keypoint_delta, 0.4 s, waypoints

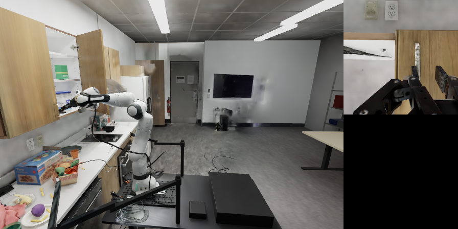R -907 293 1384, -89 46 2, -1 2 -100, 30. Camera 887, 0 23 97, 100 0 0

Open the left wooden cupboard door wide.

R469497506502504507499501498
